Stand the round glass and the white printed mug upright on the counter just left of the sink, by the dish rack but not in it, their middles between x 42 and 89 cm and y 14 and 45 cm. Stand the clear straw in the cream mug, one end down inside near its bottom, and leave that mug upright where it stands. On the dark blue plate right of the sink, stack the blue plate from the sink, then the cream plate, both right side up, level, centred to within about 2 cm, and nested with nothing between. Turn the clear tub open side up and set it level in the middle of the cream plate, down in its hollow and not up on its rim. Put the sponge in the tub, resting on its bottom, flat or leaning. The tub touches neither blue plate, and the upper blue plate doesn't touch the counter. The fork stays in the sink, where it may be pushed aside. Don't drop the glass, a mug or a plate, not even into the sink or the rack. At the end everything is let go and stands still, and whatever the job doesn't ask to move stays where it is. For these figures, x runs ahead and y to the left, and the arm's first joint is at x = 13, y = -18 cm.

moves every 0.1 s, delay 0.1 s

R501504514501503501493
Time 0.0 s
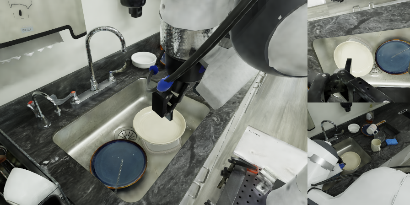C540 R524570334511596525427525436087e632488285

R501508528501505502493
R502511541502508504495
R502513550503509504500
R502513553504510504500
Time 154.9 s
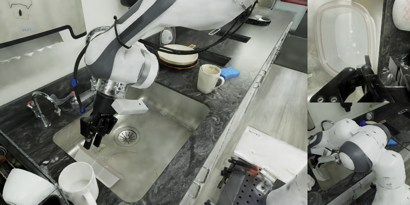C540 R462624347468583454451444433035e570500337

R502500504
hold
hold
R499500498
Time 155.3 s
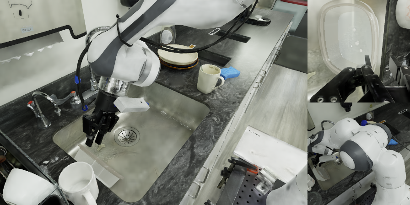C540 R462624348468583454452444433035e570501338

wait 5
R500512493497500505500
R500525486494499510500
R498534483495499509500
R497540485498499506500
R497531491501500503500
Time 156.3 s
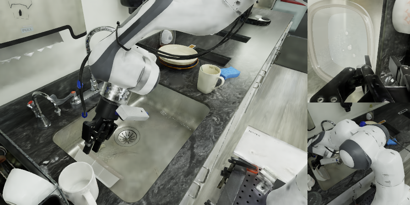C540 R461630342462576448457436436035e568503340

R496520495
R495510500
R495505503
R496503504
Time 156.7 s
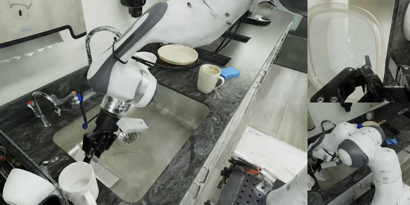C540 R460635339462576447458435436035e565506342

R497503505
R498503505502501501464
R498503505502501501464
R498503505502501501468
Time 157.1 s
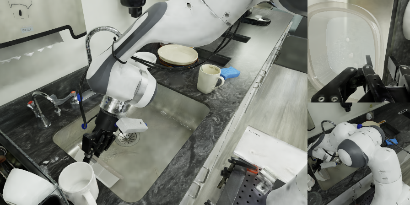C540 R460635339462576447458435436022e565506342

R498503505502501501478
R499503504502501501487
R499501500500500500491
R499501499500500500492
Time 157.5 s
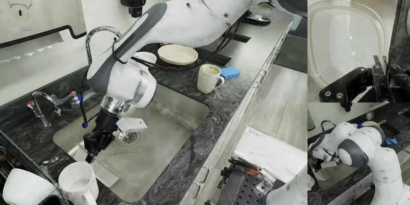C540 R460636341461577449458436436008e565506342

R500501499500500500492
hold
hold
hold
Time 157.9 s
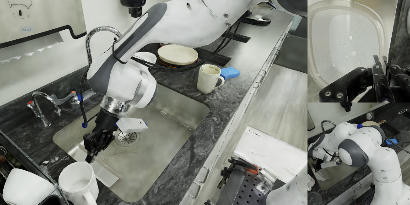C540 R460636341461577449458436436008e565506341

hold
R502495502505500496492
R505489505510500493492
R508481508516500488492
R511473512519500485492
R513467514522501484492
R514463515522502485492
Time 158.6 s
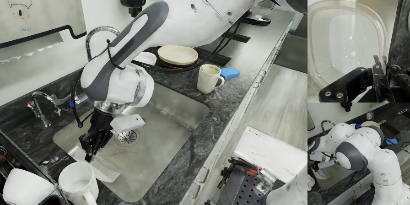C540 R460633342471587461454451426008e565503336

R514464514522503485492
R515465512522503484492
R517467511522503483492
R516466510521503482492
